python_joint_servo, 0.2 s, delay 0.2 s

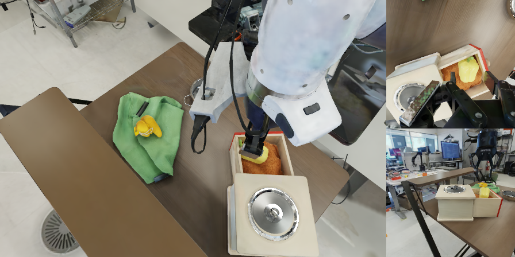R joints -3 24 19 -119 -11 140 -94, 563 159 164, -2 1 -100, -89 -46 1, 53. Camera 793 226 618, -31 -31 -90, -74 68 2
arm.servo_j([-0.059, 0.427, 0.330, -2.070, -0.199, 2.442, -1.647])
arm.gripper.move(0.053)

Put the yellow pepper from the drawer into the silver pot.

arm.servo_j([-0.005, 0.393, 0.329, -2.142, -0.212, 2.493, -1.554])
